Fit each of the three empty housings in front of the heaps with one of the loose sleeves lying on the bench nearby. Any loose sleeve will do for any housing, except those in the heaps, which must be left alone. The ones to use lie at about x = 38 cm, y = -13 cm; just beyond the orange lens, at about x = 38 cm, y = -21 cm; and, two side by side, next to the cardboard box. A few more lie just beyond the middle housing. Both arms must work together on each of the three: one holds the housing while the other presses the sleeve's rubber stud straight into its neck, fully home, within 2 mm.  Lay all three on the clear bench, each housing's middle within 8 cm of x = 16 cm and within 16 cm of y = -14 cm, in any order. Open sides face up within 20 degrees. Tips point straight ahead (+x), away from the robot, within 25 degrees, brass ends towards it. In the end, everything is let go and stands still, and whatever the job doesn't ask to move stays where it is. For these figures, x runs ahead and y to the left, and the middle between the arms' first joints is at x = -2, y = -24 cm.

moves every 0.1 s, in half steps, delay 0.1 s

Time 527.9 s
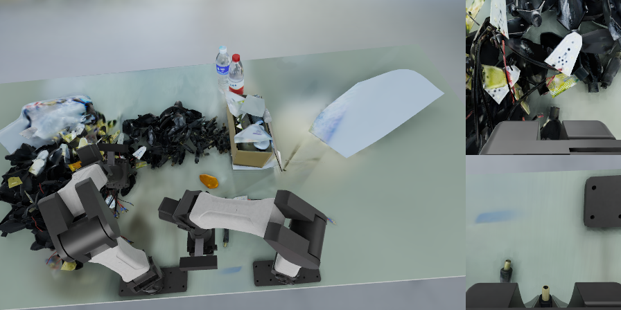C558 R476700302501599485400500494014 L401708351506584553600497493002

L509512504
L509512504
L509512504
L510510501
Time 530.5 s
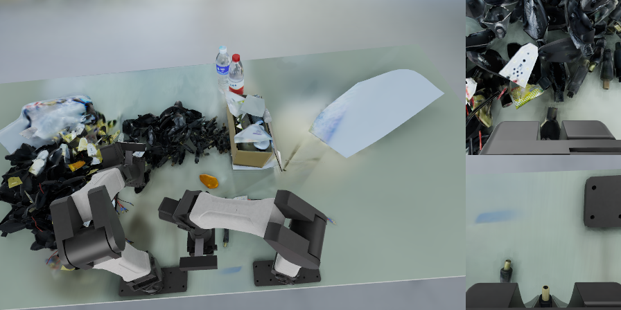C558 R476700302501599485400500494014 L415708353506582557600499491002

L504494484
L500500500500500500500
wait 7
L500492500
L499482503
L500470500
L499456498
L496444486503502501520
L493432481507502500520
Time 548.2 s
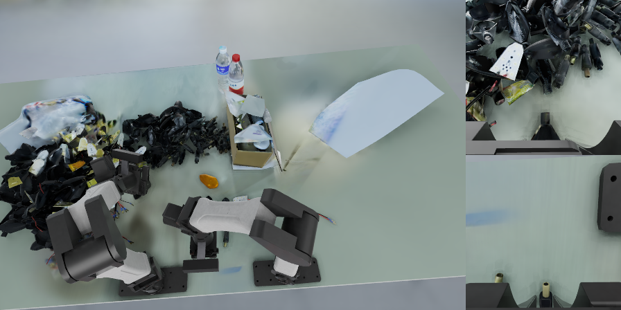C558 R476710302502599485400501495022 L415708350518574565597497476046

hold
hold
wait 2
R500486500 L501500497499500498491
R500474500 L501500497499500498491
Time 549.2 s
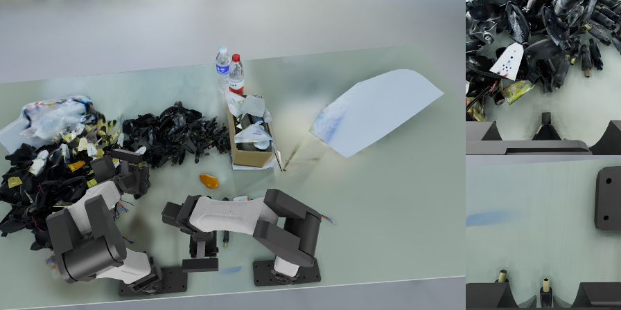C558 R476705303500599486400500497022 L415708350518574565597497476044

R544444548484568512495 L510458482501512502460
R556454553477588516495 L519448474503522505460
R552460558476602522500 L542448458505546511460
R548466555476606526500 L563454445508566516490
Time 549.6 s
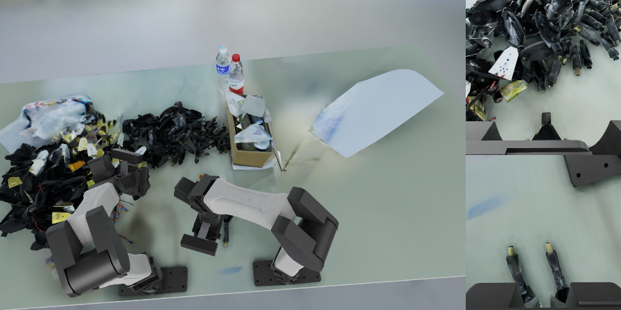C558 R484699315487598485408494538014 L418702346521573565595500469044

R538474554477608531500 L582466431511584519490
R527480559481610535500 L598480419513596520490
R511484571489610540500 L610500407511602519490
R500484580497612542500 L613512401510604517490
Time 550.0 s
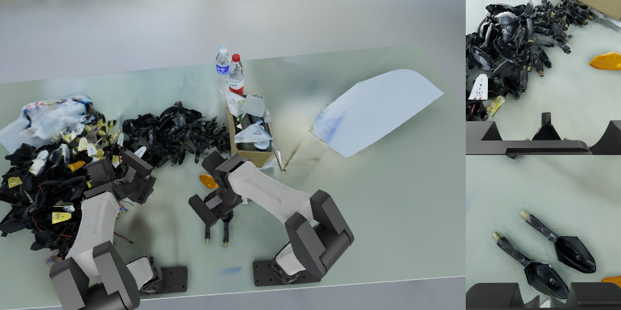C558 R493697325470595490445491583014 L428694337536571561575517436044

R489484589506612544500 L600516411510594513490
R482482598513614544500 L589514422511582507490
R475482604519614542500 L561512446507556503490
R475482616525618536500 L540510466504536500490
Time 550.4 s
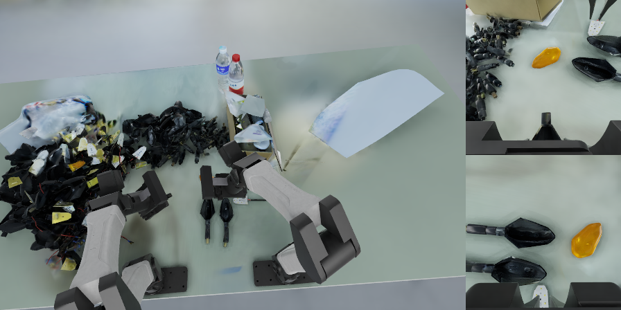C558 R494697336457589514500484599014 L439695327553571547542526413044

R474484626531622532500 L524508481501520497490
R474486631536624527500 L516508488500512496490
R468496632537626522500 L514508489498508497490
R465504627537626518500 L513508490498506497490
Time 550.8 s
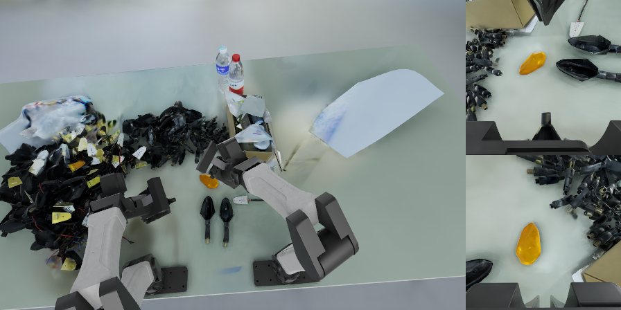C558 R492698353468581549555474579014 L441695325555571544537527411044

R462500629541626513500 L511508491498506497490
R456484639547626511500 L506504494
R457474629548614510500 L503502498
R465478608544602506500
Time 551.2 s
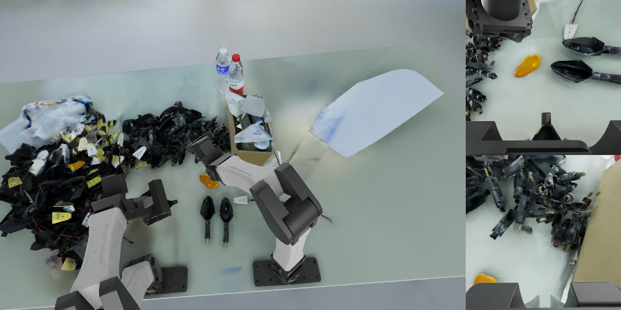C558 R485702370503572570588465533014 L442695324557570542534526410044

R489484563530570503500
R508494525515542498500
R520500497503522493500
R513502494499510494500
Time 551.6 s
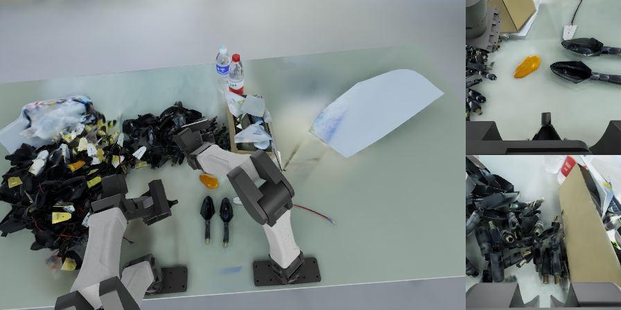C558 R483699379521562576594465502014 L442696324558570542534526410044

R505504497499506494500
hold
hold
R495502499
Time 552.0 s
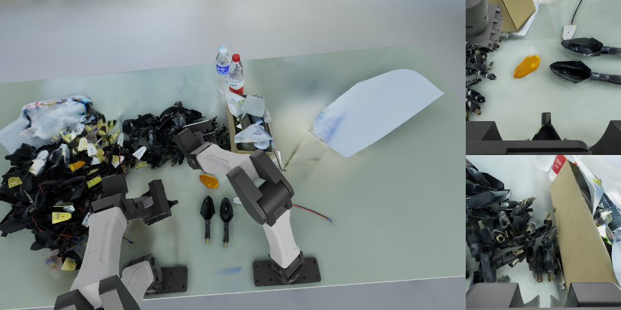C558 R484699379525561575593463499014 L442696324558570542534526410044

R496502498
hold
hold
hold
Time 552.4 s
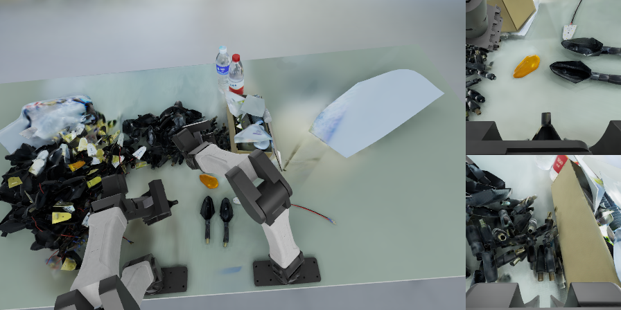C558 R484699378525561575593463500014 L442696324558570542534526410044

hold
R500510516
R502520529
R504518530
R504520533
R504512537503500505500
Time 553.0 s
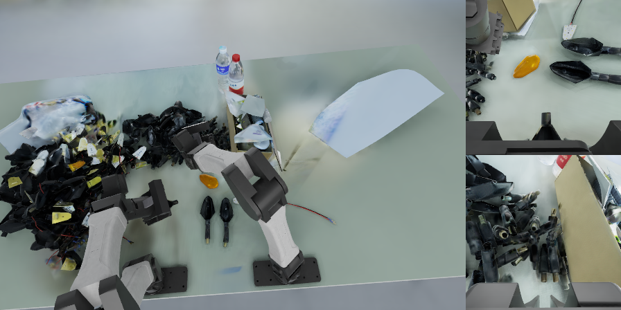C558 R484703379527563573592460501014 L442696324558570542534526410044

R500510542505500509500
R496504535505498509500
R494506529505498509500
R491508524505496509500
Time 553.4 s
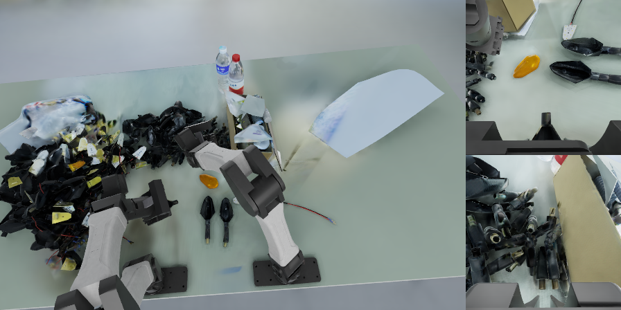C558 R485706382528562573591460499014 L442696324558570542534526410044

R491508524505496509500
R491510524505496509500
R494512525504496507500
R496512524502496508500
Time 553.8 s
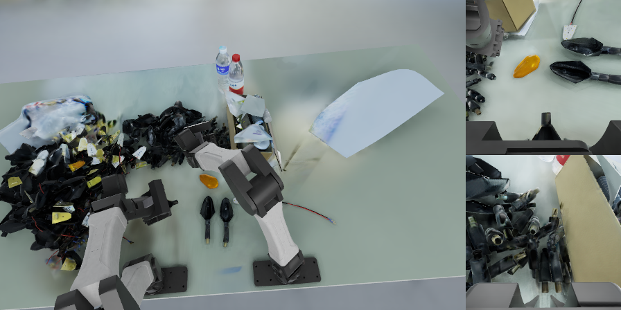C558 R484707383527562574592460499014 L442696324558570542534526410044

R497512523502496508500
R496506521502498508500
R495502519502496508500
R494502518502496508500
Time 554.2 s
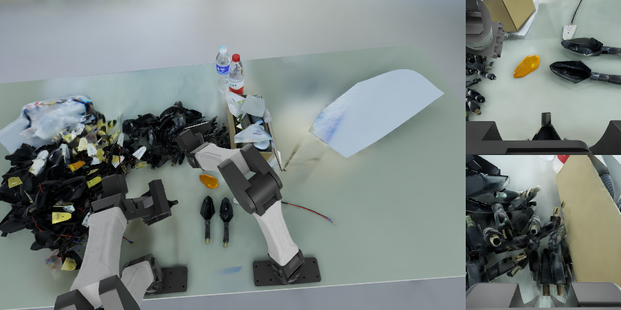C558 R485708384528562573592460499014 L442696324558570542534526410044

R493500519502496508500
R494500518502496508500
R495500515502496508500
R493500511502498508500
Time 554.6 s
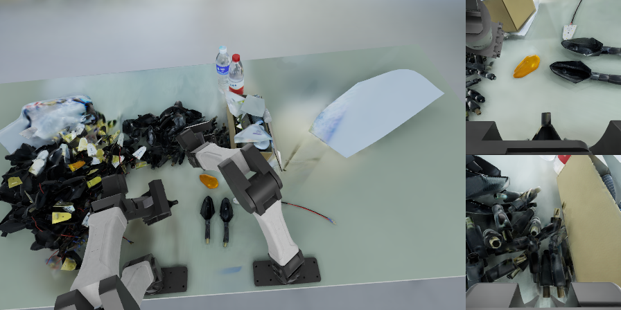C558 R485708385526562574592461499014 L442696324558570542534526410044

R494500506
R496502498
R496502498
R496502498
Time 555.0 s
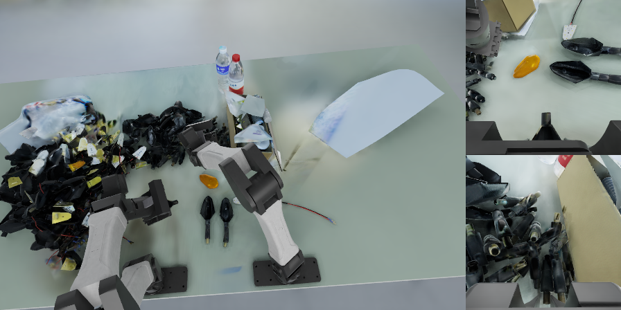C558 R484708386525562575593463499014 L442696324558570542534526410044

R496502498
R496502498
hold
hold
R499502498500500500496
hold
R502502499500500500495
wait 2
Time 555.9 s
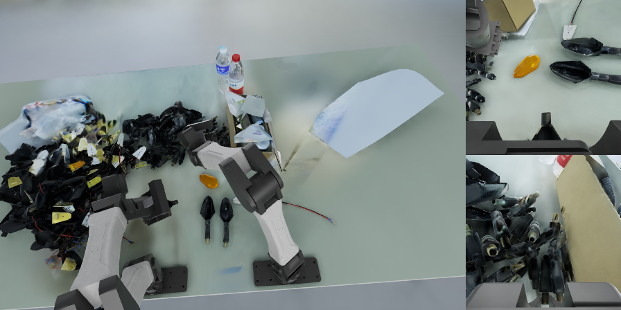C558 R485708386526561575593462499009 L442696324558570542534526410044

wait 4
R499502498500500500492
R499502498500500500492
R498502485500500500493
R499500472
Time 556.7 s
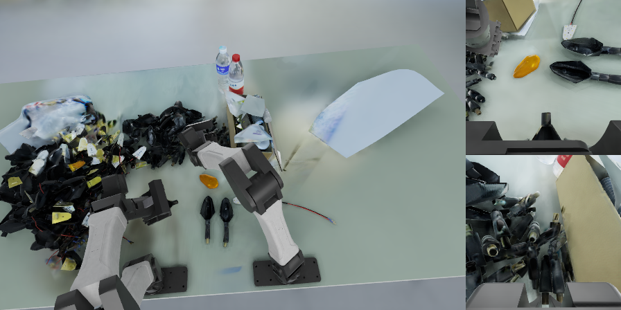C558 R485708386526561575593462499008 L442696324558570542534526410044

R499500452499500503493
R499498433497500507493
R496498416494498513493
R495496407491498520493
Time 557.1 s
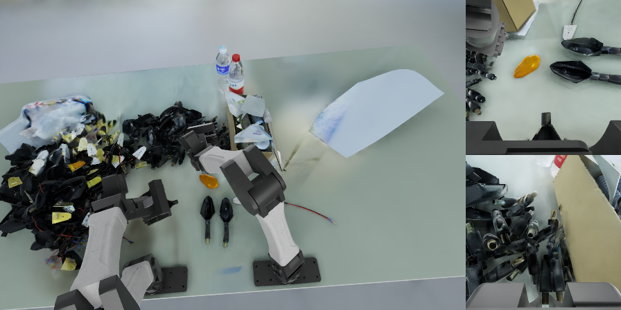C558 R485708383523560577594467497008 L442696324558570542534526410044

R489496417493498530493
R481496430492498537493
R477496446495498541493
R475496455493498539493
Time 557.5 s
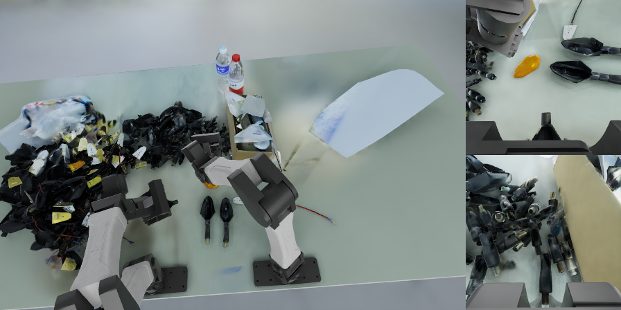C558 R483709373513563577598482498008 L442696324558570542534526410044

R478496464493498527493
R486494473493498516493
R492494479494498509493
R495494480494498506493
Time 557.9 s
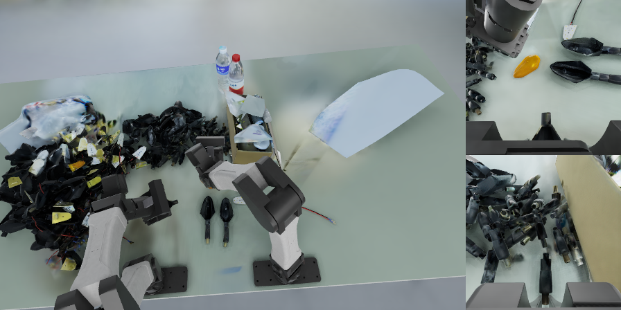C558 R481709371506564577600495497008 L442696324558570542534526410044

R495494480493498504493
R496494482495498503493
R498496482
R505496485
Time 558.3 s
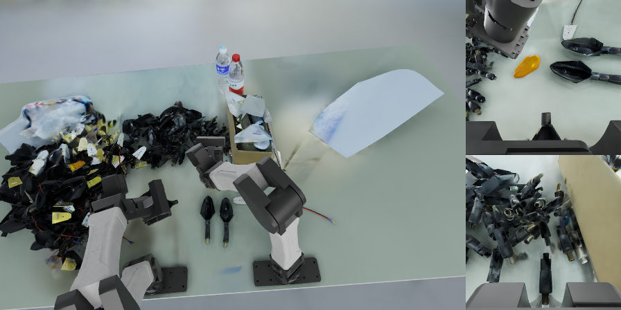C558 R479709370502565576600499499008 L442696324558570542534526410044

R508496490497500495493
R514496496499502494493
R514496501500504493493
R512496504501504495493
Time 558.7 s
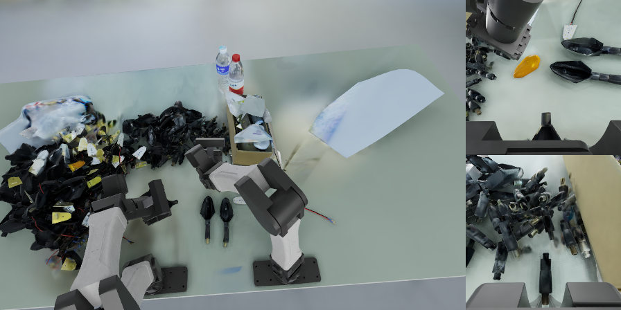C558 R479709367500567574600499500008 L442696324558570542534526410044

R510496505502504496493
R509496506502504496493
R509496506504504495493
R509496506502504496493
R507496507
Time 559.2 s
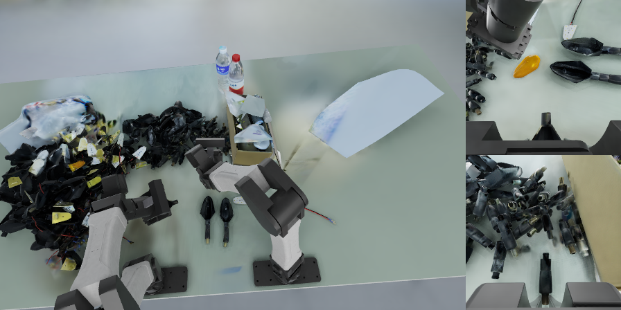C558 R479709367502567574600498500008 L442696324558570542534526410044

R504496507
R501496506
R500496507
R497496507
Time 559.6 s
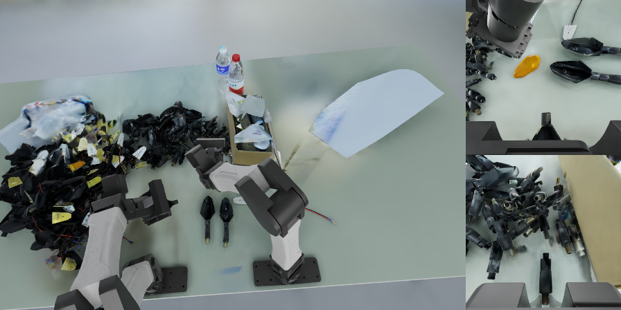C558 R480709367504567574600496498008 L442696324558570542534526410044

R497496507
R494496506
R491496505
R491496505
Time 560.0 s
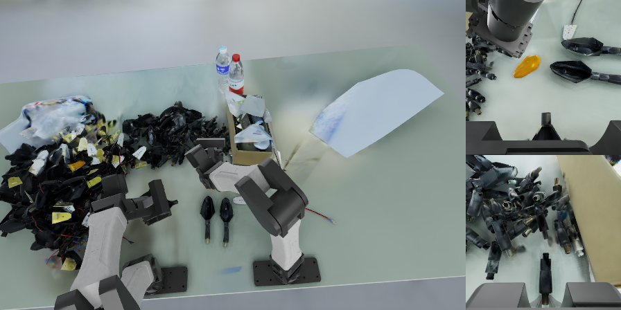C558 R480709367504567574600496498008 L442696324558570542534526410044

R493498504
hold
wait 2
R498502501501498502514
R498502501501498502513
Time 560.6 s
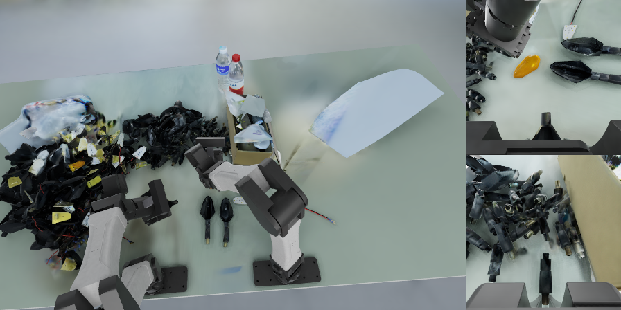C558 R480708368503567575600497498008 L442696324558570542534526410044

R497502499501498502513
R496502500
hold
hold
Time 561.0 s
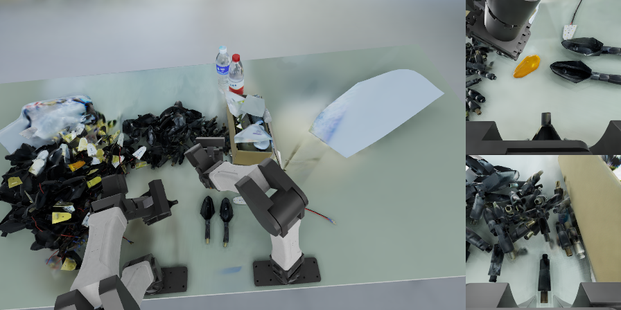C558 R480708368503566575600497498022 L442696324558570542534526410044

R499504498500498500510
R500504496499498498510
R504508502497500499508
R504510510497504499500
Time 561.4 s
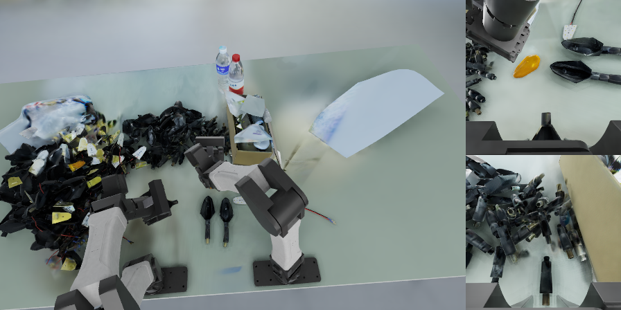C558 R479707369503565576600497499030 L442696324558570542534526410044

R503510517
R503510524497506499500
R502508527497506499500
R501504528
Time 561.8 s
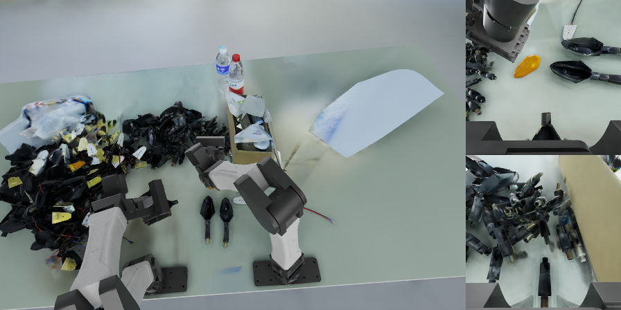C558 R480708371504566575600497497030 L442696324558570542534526410044

R501504525
R502508518
R500510516
R499510514
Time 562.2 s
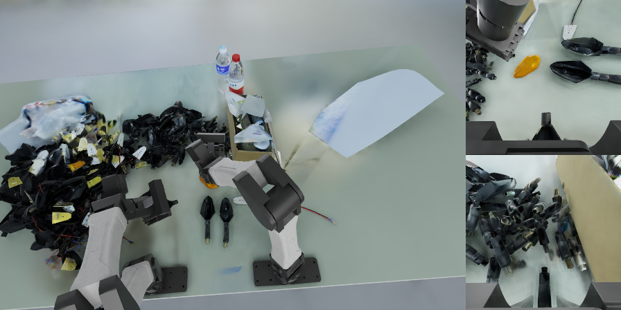C558 R480708373505565576600497496030 L442696324558570542534526410044

R498508513
R497504511
R498504508
R498504508
